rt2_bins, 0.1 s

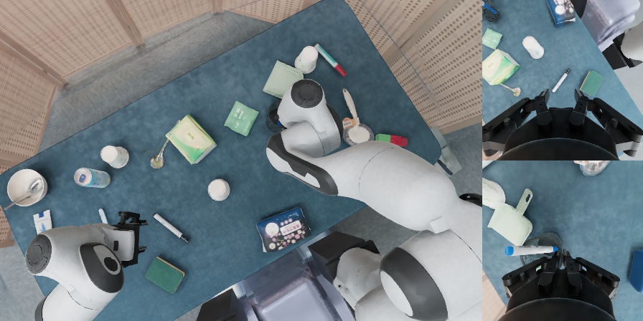R 512 -250 101, 1 0 -100, -98 21 -1, 6. L 412 263 202, -13 -26 -96, -88 48 -1, 56. Camera 368 -15 1141, 11 -6 -99, -46 -89 0

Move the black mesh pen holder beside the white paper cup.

0 126 137 129 128 128 128 255 132 129 123 126 130 123 103
